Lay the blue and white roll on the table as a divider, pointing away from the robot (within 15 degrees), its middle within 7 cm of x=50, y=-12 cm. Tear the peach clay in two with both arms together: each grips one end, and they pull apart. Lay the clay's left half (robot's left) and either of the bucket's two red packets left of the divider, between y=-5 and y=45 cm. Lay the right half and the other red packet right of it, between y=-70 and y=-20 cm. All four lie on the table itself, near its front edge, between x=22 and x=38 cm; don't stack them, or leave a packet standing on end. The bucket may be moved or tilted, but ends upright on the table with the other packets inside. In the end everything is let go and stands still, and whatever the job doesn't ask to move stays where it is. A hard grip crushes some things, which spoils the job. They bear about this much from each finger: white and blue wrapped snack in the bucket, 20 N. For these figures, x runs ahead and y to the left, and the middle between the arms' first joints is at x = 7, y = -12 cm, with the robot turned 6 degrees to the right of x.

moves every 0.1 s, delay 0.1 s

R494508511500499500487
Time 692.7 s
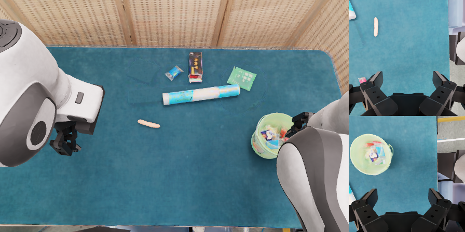C569 R570644277500600499487499401085e555560160 L447644292499600498485498401085e431559176

R487516522500498500487
R481524532500497500488
R481524529498497501500
R479528532497498501500
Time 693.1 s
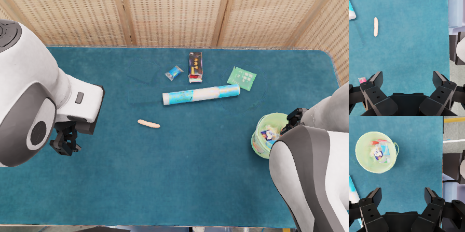C569 R568646282501600502490502401072e555558164 L447644292499600498485498401085e431559176

R478528535497498501500
R476528540498498501500
R479523532498499502500
R479524533497499502500
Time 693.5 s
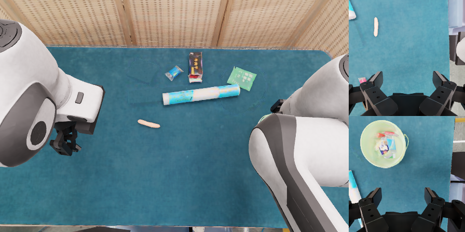C569 R563653290502600502494502400072e556554175 L447644292499600498485498401085e431559176

R478526535497499502500
R476528539498498501500
R479524533
R478526534498499501500
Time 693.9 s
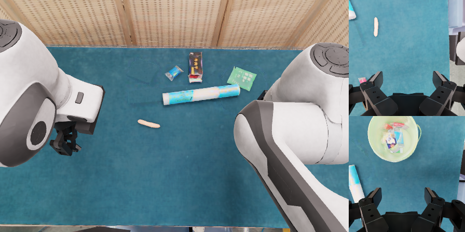C569 R559658298501600501497501400072e557552185 L447644292499600498485498401085e431559176

R478527535498499501500
R477529539498498501500
R480524532
R480526534498499501500
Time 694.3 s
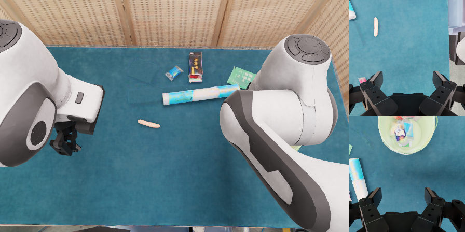C569 R553665308501600501500501400072e557551199 L447644292499600498485498401085e431559176

R480528536499498501500
R478530539
R482525532499498500500
R481527533
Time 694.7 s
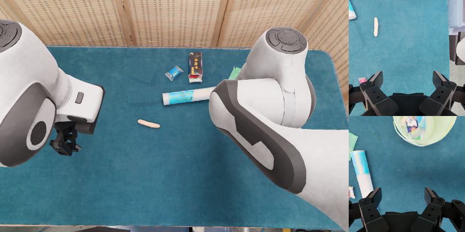C569 R548671317499600501503501400072e557552211 L447644292499600498485498401085e431559176

R481528536498498499500
R480530540499497498500
R484526533499498498500
R483528535499498498500
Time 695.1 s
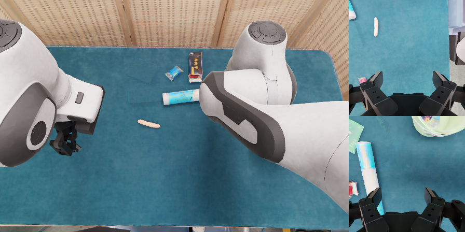C569 R543676324499600500505500400072e557555221 L447644292499600498485498401085e431559176

R482529536499498499500
R480530540500497499500
R484526534
R483528535500498498500
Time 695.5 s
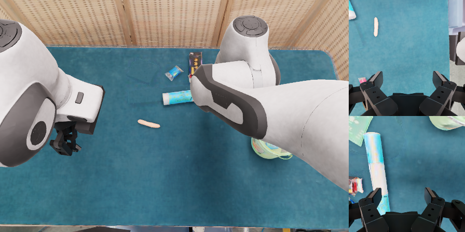C569 R537683334498600500509500400072e556560233 L447644292499600498485498401085e431559176

R482529536499498498500
R481529538500497498500
R484526534
R488529527
